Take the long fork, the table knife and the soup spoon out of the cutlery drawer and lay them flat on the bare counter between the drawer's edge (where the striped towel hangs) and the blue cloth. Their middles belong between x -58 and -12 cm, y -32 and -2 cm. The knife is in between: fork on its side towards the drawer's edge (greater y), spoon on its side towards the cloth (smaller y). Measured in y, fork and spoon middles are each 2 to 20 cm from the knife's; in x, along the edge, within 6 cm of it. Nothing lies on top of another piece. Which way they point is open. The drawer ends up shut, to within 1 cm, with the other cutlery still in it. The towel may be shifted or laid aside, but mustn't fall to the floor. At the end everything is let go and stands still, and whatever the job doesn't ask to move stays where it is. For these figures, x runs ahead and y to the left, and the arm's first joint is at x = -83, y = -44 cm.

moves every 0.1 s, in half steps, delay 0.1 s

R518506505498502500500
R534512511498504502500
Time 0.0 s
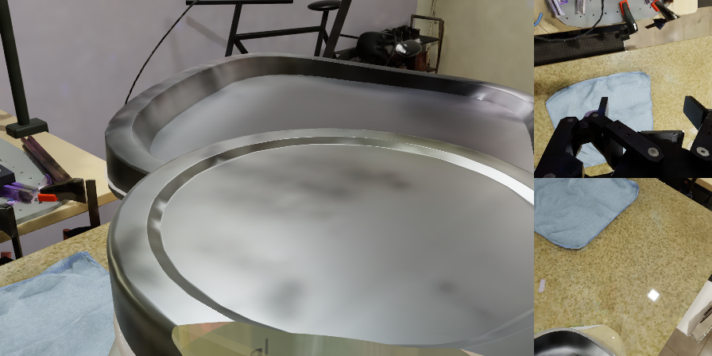C525 R390547430515596524577474558088e326466521

R583526527496508504500
R626538539492514506500
R658550550490516508500
R672558555490518510500
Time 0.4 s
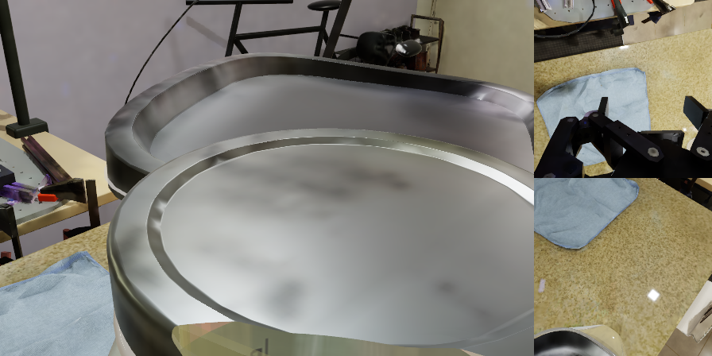C525 R402550434514597521580476556088e328465519

R676562557490520510500
R676562555492522510500
R678562553492522510500
R680560551492522510500
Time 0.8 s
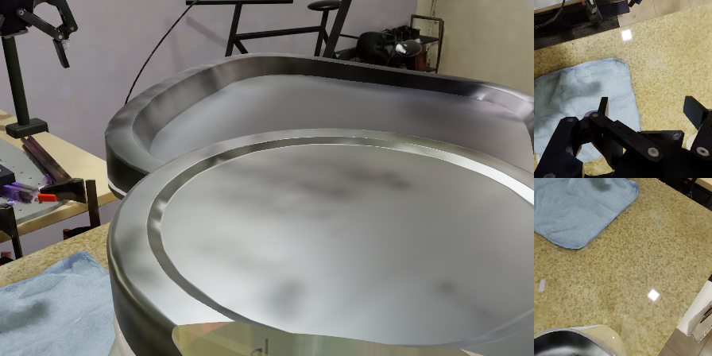C525 R427559444511599513585484550088e335461513

R686558548492522510500
R692556550494522510500
R692562556492522508500
R691568558490520508500
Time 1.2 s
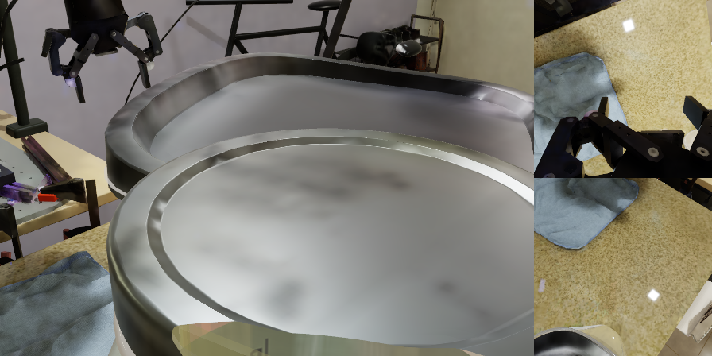C525 R453567453507600506590491542088e351456504

R681578567484518507500
R673582575482516505500
R662590589476516501500
R652596600474514499500
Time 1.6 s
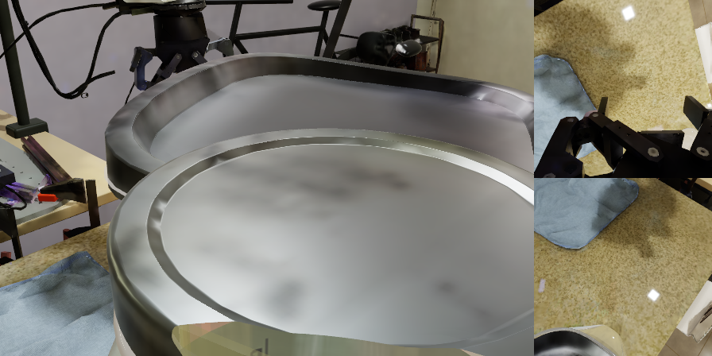C525 R477578464504600496594497535088e372457493

R637604612468512495500
R625608621464510493500
R607614630460506490500
R592616632455506488500
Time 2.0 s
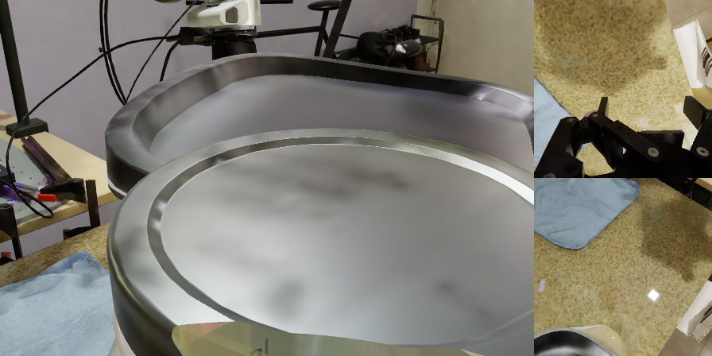C525 R494593482506597478595501531088e392464487

R577616629451504488500
R571614629447504488500
R569618625443504486500
R571622621441502484500
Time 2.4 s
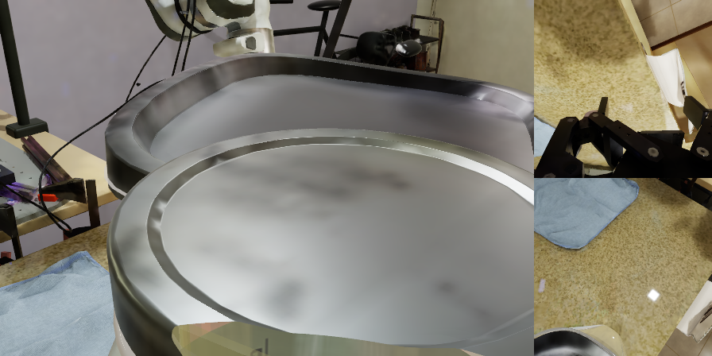C525 R502610505511589456595504531088e411477495

R566636589437504485500
R561646560437504483500
R548654510437506483500
R541656474439508482500
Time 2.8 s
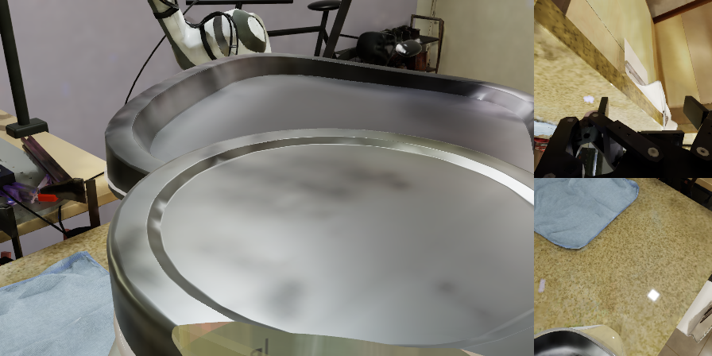C525 R506629520516571432595507529088e425499513

R534650451441508484500
R530640443445508484500
R528608455455506486500
R527580471465504487500
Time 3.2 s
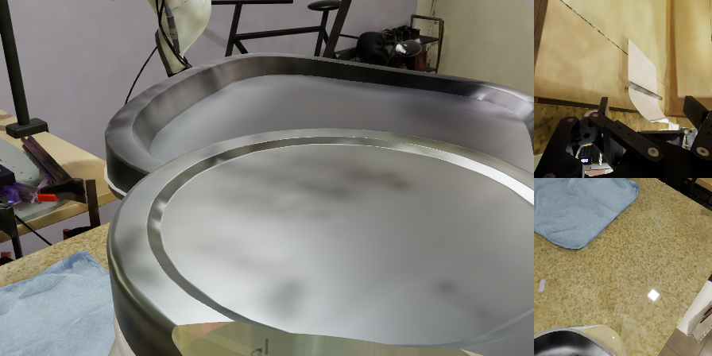C525 R506652513516549414597509523088e430527526

R528540489478502491500
R528510499488500493500
R526492503492500494500
R522484501494500496500
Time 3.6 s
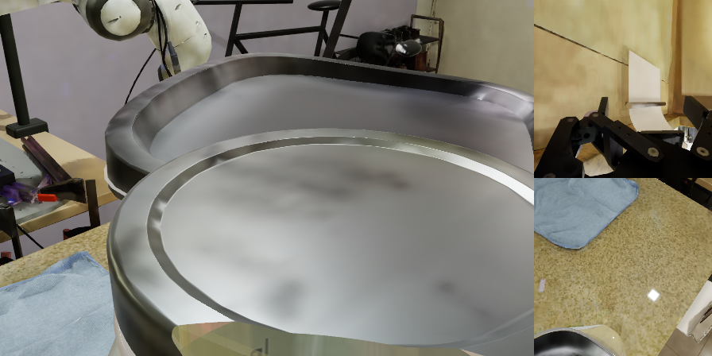C525 R507661511517540410597508521088e429544530

R518484499494500498500
R512490498
R508494498
R504498500
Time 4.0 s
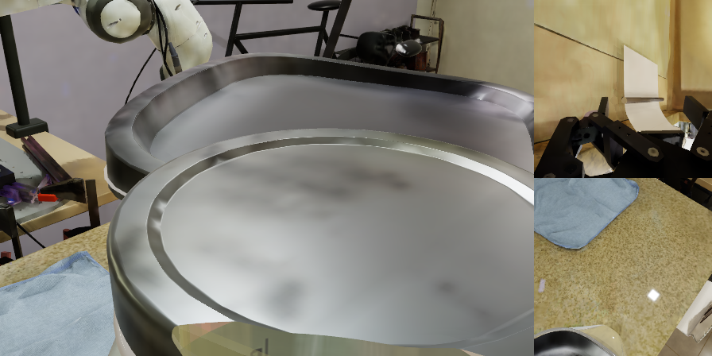C525 R509659511517538409598506520088e429545530

hold
hold
hold
hold
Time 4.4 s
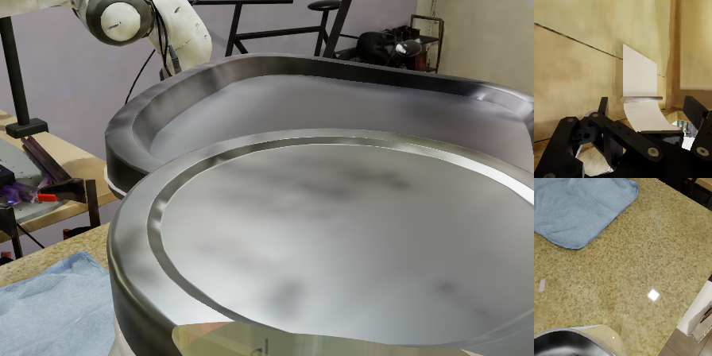C525 R509660511517537409598507521088e428546530

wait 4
R503500482
R507502464
R513504435
R516510413
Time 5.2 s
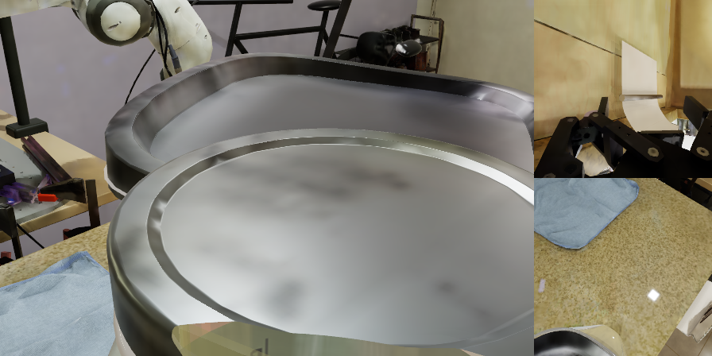C525 R510659509517536408598507521088e429546530

R518514409
R518516413508498502500
R519514431508498502500
R520510445508498502500
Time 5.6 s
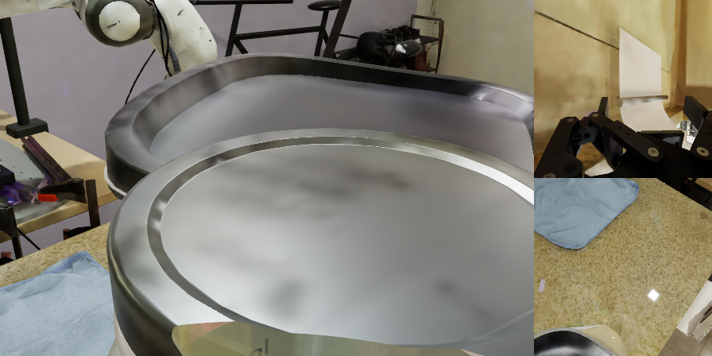C525 R514660495517534408598507520088e431546525

R521508469508498502500
R526510489508498502500
R535512517510496502500
R544514538512492502500
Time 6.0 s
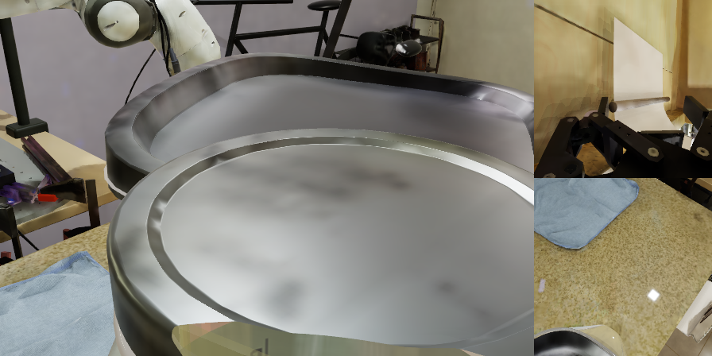C525 R517660490517535408598507521089e432547522

R561518562520488503500
R582518585526482505500
R594520602536480507500
R601520612542478508500
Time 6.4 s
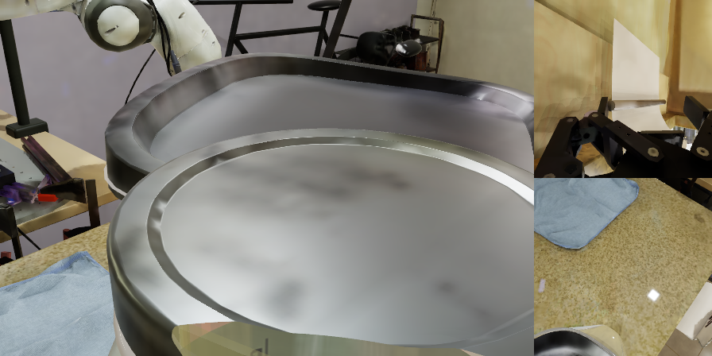C525 R521660495519539410596510525089e432548522

R599522610544480508500
R586522599543484512500
R555520580539490512500
R529518567535494513500
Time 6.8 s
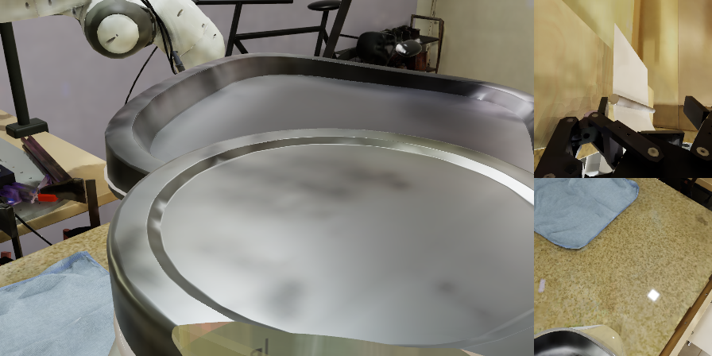C525 R535660511528554420592509538089e431550523

R495502568533496513500
R469484573533498513500
R443454572540508506460
R421424565548516500460
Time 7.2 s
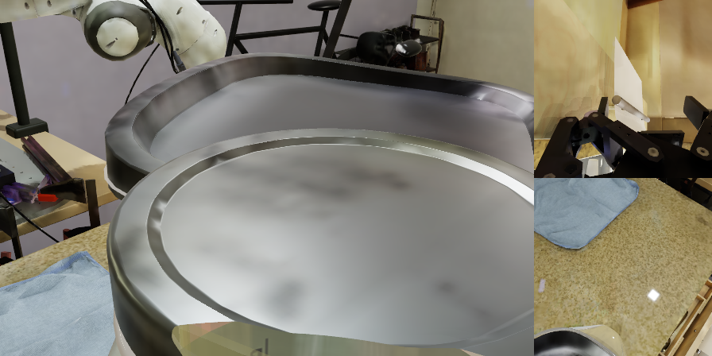C525 R538659521529564429590508543087e432547522

R394396552558530492460
R371376537565540485460
R340396503565546481460
R296438466563548483460e441254430
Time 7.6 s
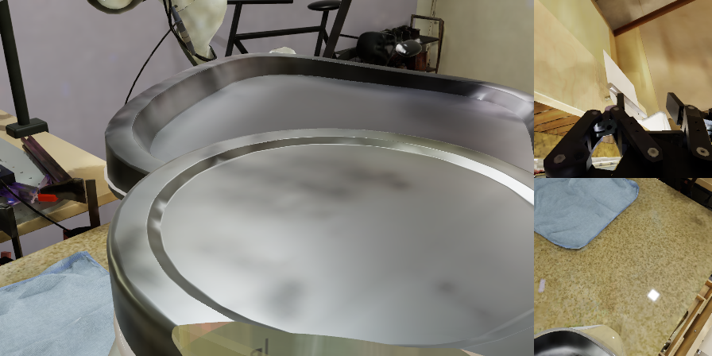C525 R537644532530578445594487533049e433525518

R255500434556548490460e430292445
R226544415552548492467
R244558418540542498477
R295532436532538497488e399418620
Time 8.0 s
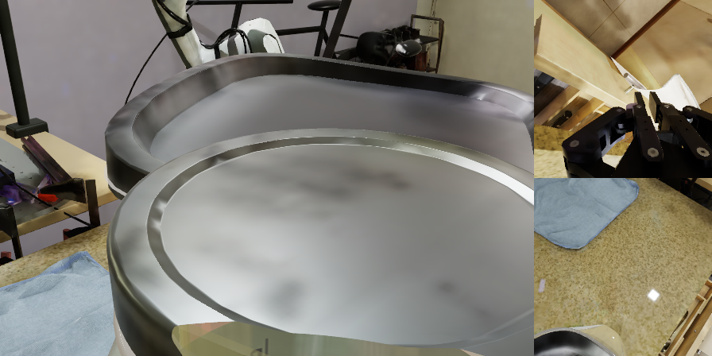C525 R526636529534585460594469513013e428502512

R377486469524532489500e416438600
R434460495515524487500
R458466506512516494500
R472476503512514498500
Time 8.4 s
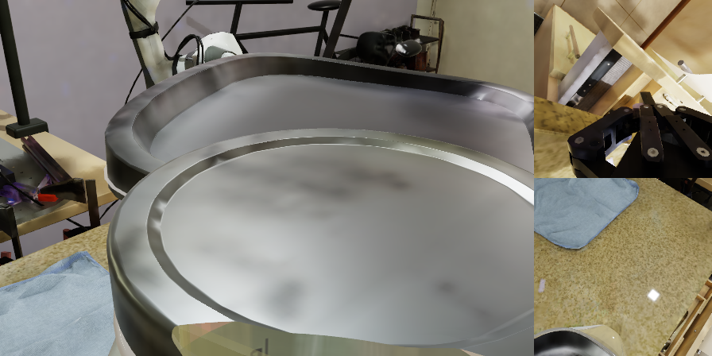C525 R504642521530588464595468501000e418495528

R478484497512512498500
R480488497512512498500
R480490499510510500500
R484492501506506500500
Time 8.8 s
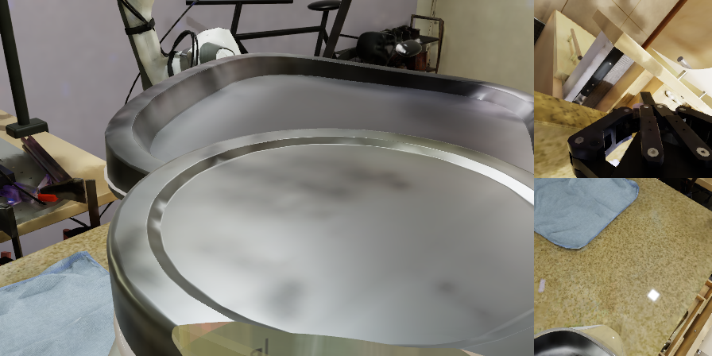C525 R502641521530589465594467497000e416493528

R490494504
R496498504
hold
R502504502
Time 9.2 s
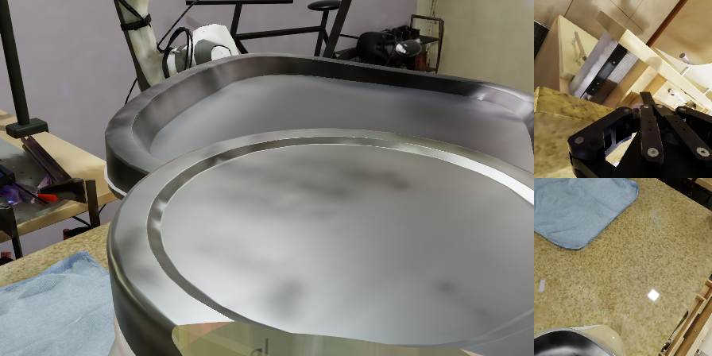C525 R500639521529590467594467493000e415491527

R502504502
R502504502
R504504502
R504504502
R504504502
R504504500
R504504500
R504504500
R506520502504502504500
R506536506508502508500
R510566510517504515500
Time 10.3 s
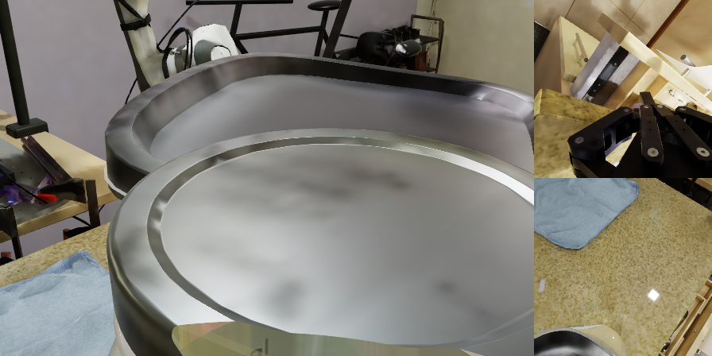C525 R499640521528590468594468492000e416491526

R514592511523506523500e564564457
R533580523527506519500e560566457
R550562536526506511500
R573538563526504497500
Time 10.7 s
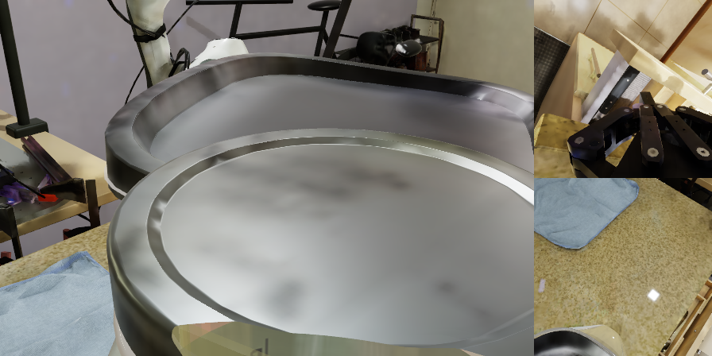C525 R499648523519595476596477485000e421496522

R587520582527506487500
R604510604531506479500
R621506621535506473500
R629506627537508468500
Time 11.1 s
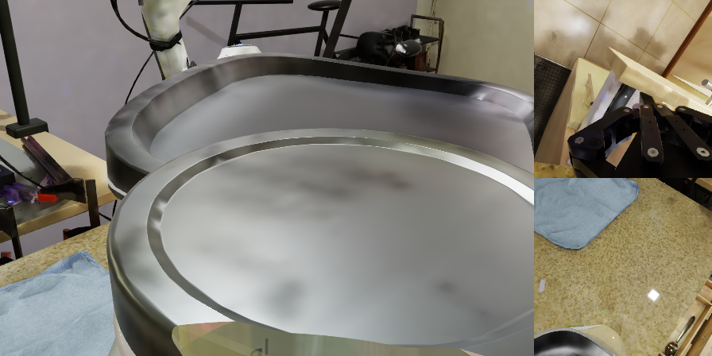C525 R507652531520597487595477478000e426502518

R629508627539510466500e525590525
R617510611533512471500e521590527
R602514596527508475500
R587516582519506477500
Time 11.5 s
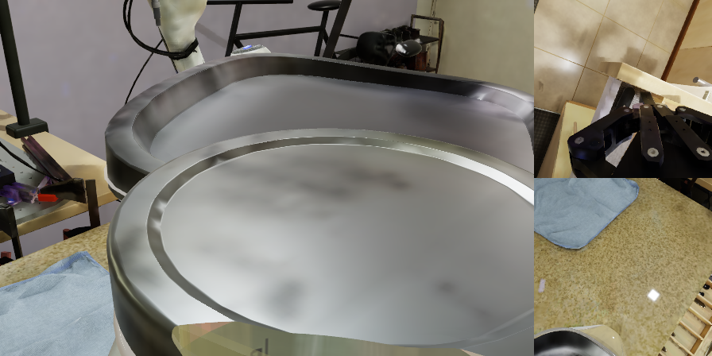C525 R526651550536593505588468466000e429512520

R579516575517506479500
R569516563513506481500
R558514556511504484500
R548512548509504486500
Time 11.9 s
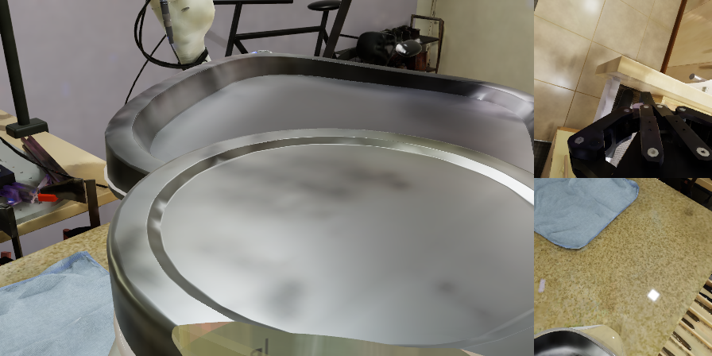C525 R536652560544589512584463461000e431521523

R542512540506502488500e495556530
R524500511504506494500e493522524
R509488488500508500500
R489470438499516516540
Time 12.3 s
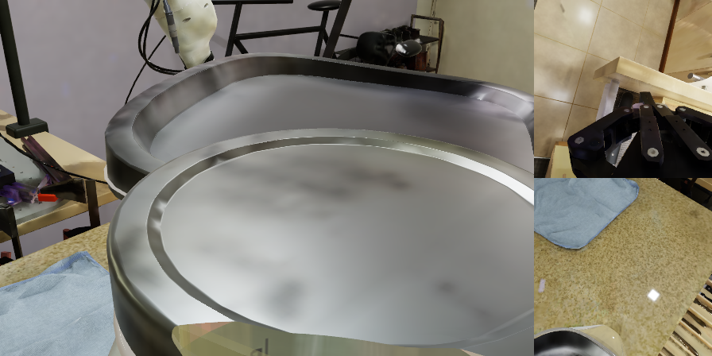C525 R540652564548587514582462456000e431526524

R474454395497522532540
R464460347500528560540
R455464322507530584534
R452472316516528593524
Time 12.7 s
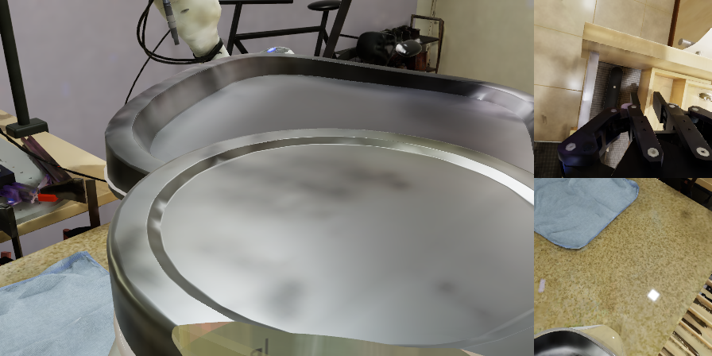C525 R539650549534594508580476445028e432521518

R461480323520528593514
R468498347519520573505
R475520373516514553500
R480540415511506530500
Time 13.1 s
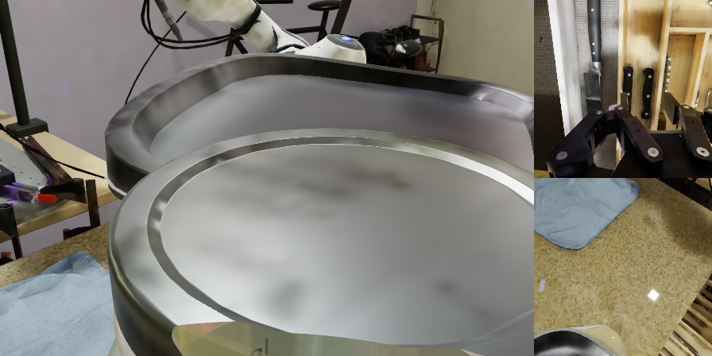C525 R533644518492599513572515432047e436519498

R484548445507502516500
R489538480504498508500
R494520502504496506500
R496506512504496504500
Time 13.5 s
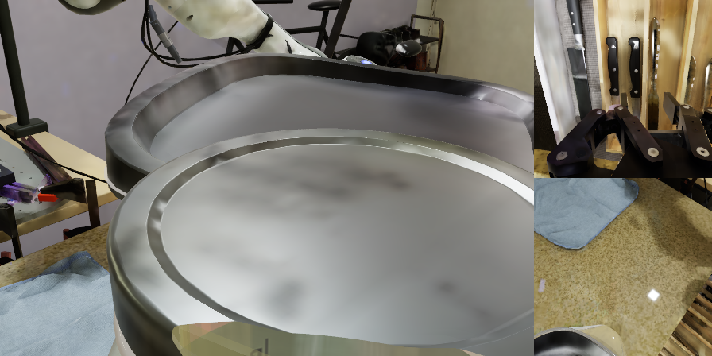C525 R531649506484598516568522430047e437525491

R499500514504496504500
R496502510502496504500
R494504508502496504500
R496506506
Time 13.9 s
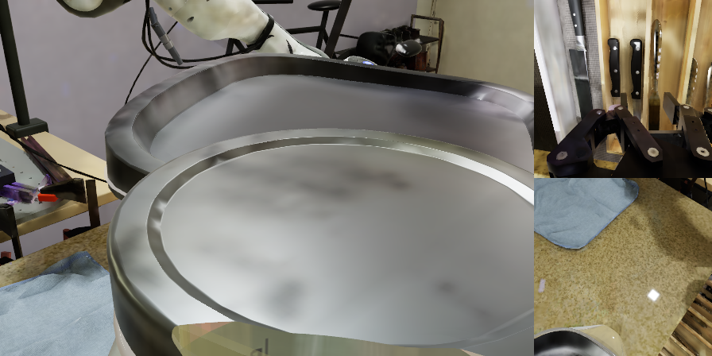C525 R531650507484597516568523431047e437526491

R498506506
R500504504
hold
hold
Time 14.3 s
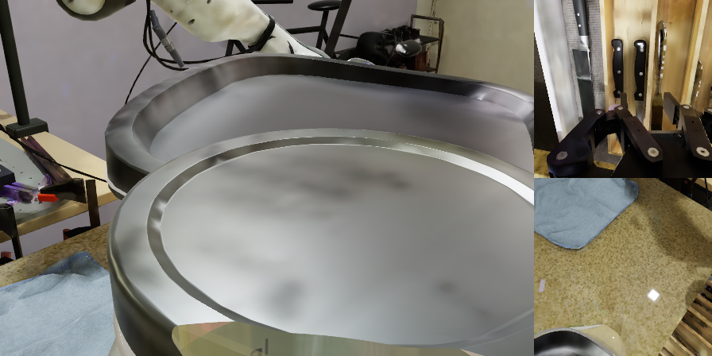C525 R531650508482597517569525432047e438527492

R500500496
R500500494
R498500494
hold
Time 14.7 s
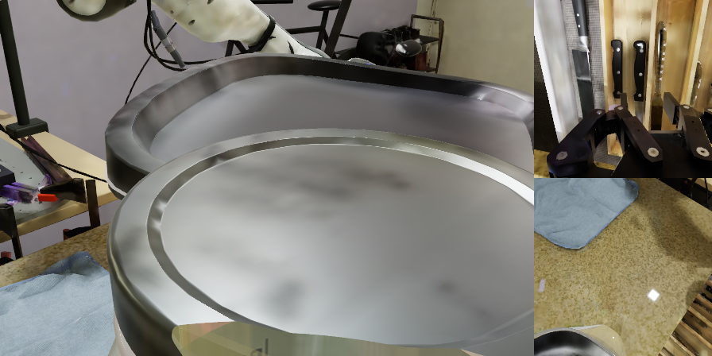C525 R531650508483597517569524432047e438528492

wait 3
R496514500
R494528500
R488558502
R484582503
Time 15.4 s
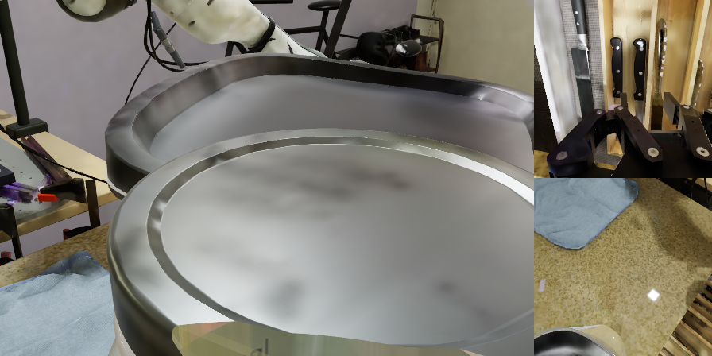C525 R530652508482597517569525432047e438529492

R486584507
R492576508
R496554510
R501536514
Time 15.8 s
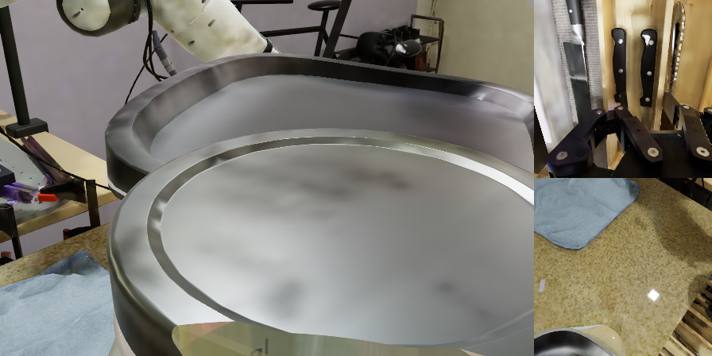C525 R525663508480597517568526432047e438534493

R502524512
R502524510
R500526508
R496530504
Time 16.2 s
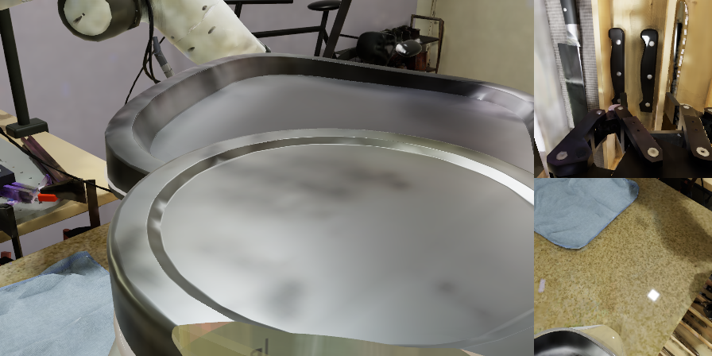C525 R525666509481597516569525432047e438535493

R498528506
R498522506
R500516506
R502512508
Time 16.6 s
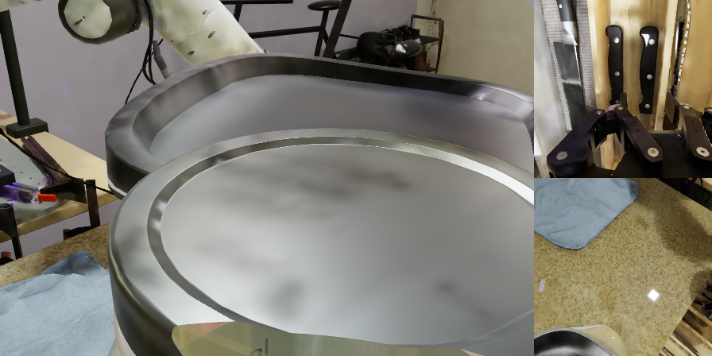C525 R525668508481597516569525432047e438536493

R502512508
R502512508
R504510504502500498523
R506508498502500498523
R506506498502500498520
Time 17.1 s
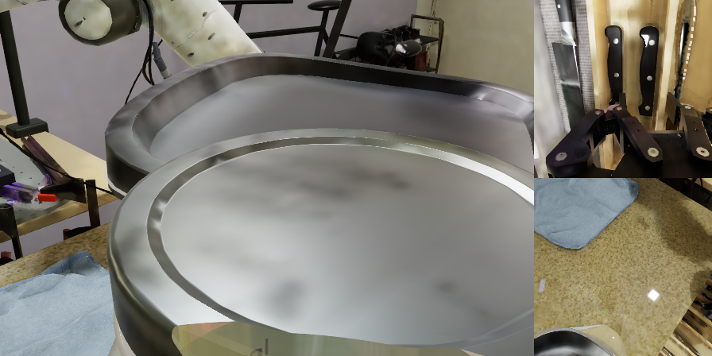C525 R525669509482597516569524432054e438537493

R508504494502500498510
R512486492
R516470489
R523436483
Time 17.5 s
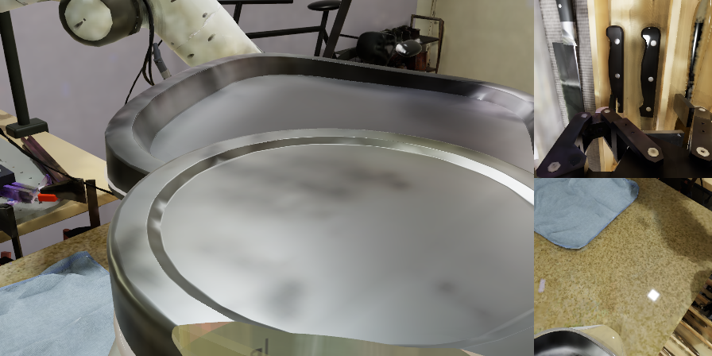C525 R525669509482597516569524432070e438537493

R527404477
R535400465492502490500
R538404454481500485500
R538442450473500479460
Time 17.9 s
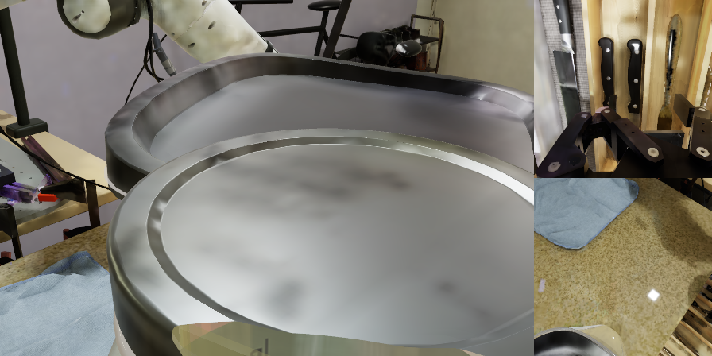C525 R530662508486598516570522432070e438534493

R536478452467500475460
R515520467471502481460
R497548482480502489466
R487554487486504495476
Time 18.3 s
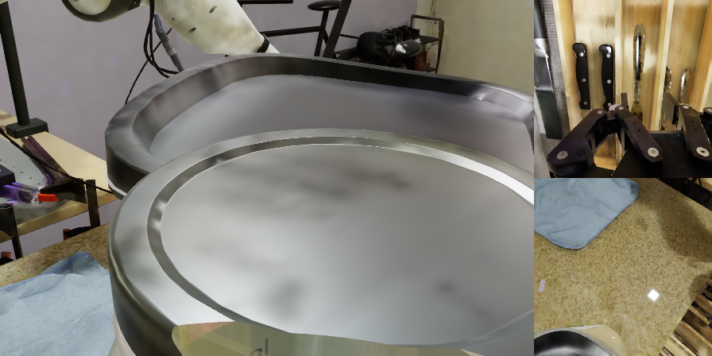C525 R538658503498600505572505431041e438530496

R489552484490504496487
R491536484492504498500
R497520486494504498500
R498508492494502498500
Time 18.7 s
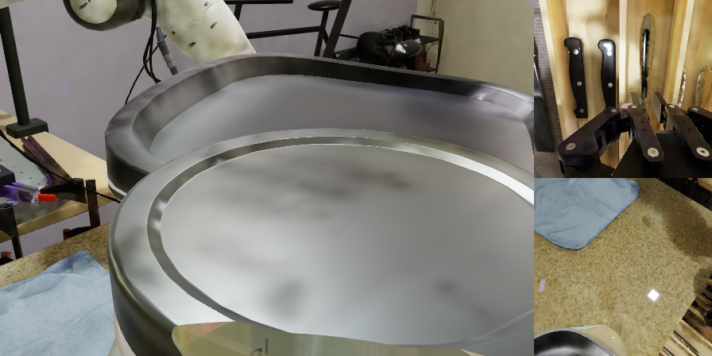C525 R535667502499600502572502431022e438534498

R500502496494502498500
R498504498494502498500
R494508500
R492510500
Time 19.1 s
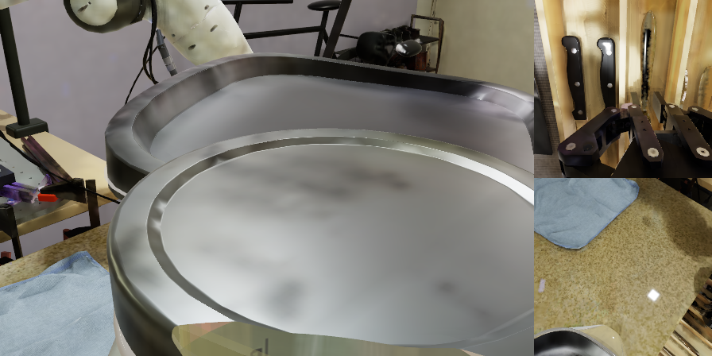C525 R535668502499600502572502431022e438535498

R490510502
R490510500
R490508500
R488508500
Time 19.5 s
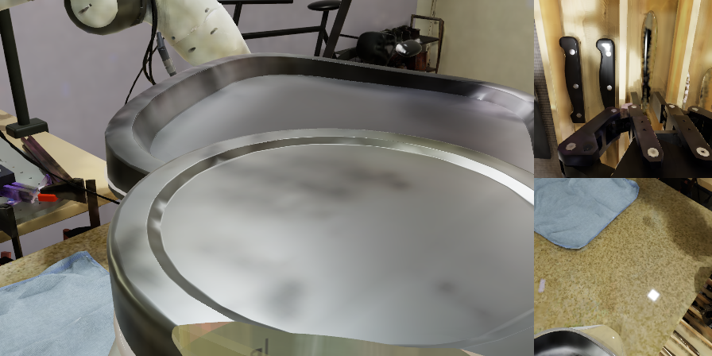C525 R535669503500600502572501431022e438536498

R488508498
R488506498
R488504498
R490504498
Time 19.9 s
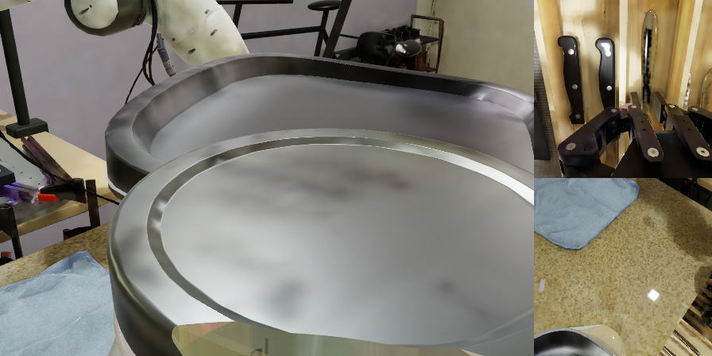C525 R535670503500600502572501431022e438536498

R490504498
R490504498
R490504498
R490504500
R490504500
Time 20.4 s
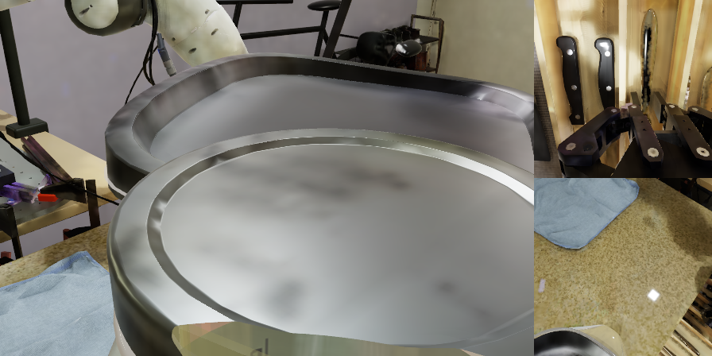C525 R535670503500600500572500430022e438536498

R490504500
R490504500
R490504500
R490504500
R490504500
R490504500502502502478
R490504500502502502478
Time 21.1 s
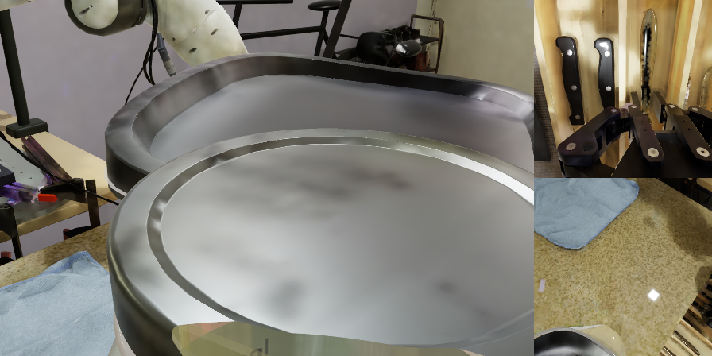C525 R535670503500600500571499430021e438536498

R490504498500500502481
R492504494500500502489
R492492494500500502490
R492480494500500502490
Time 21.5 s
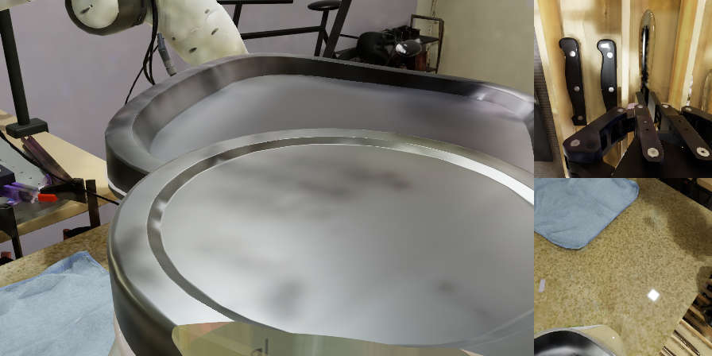C525 R534670503500600500571500430011e438536498

R494450496
R494420496
R506396508
R519380517
R540394544
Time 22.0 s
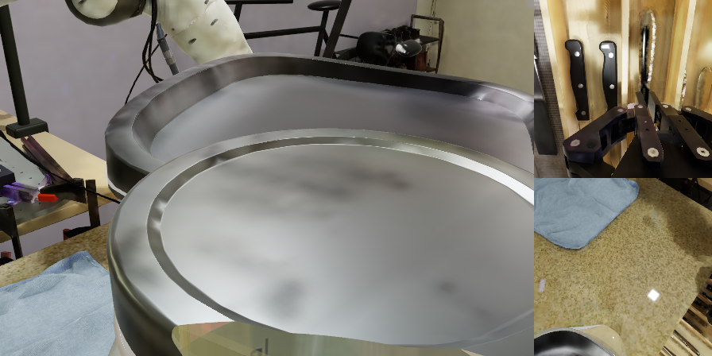C525 R535664504501600500571499430011e438532499

R559416568
R561444566
R560464556
R547484528
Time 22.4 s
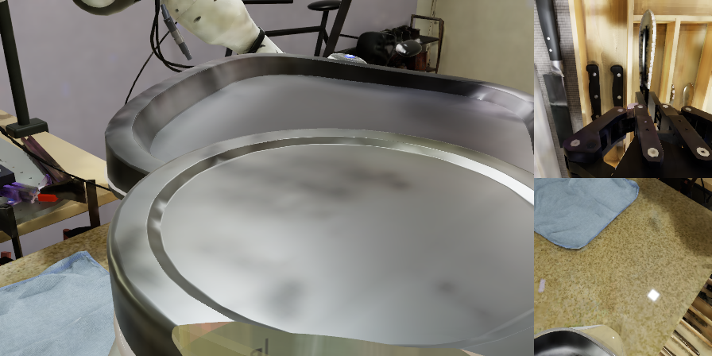C525 R541653513499600500572500430011e437530502

R536494507
R528496493
R522490489
R520484489
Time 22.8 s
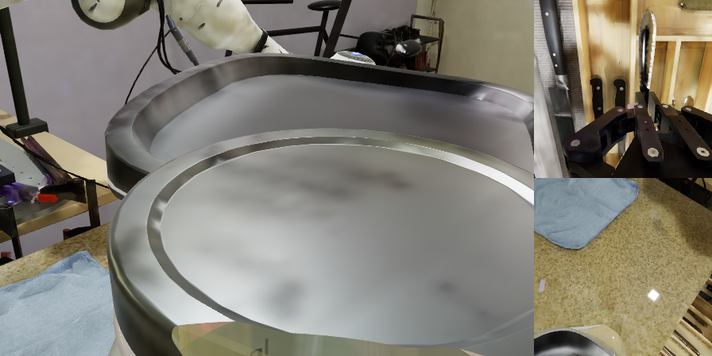C525 R543654517499600500572500430011e437535504

R520480489
R518480491
R516486493
R508492498
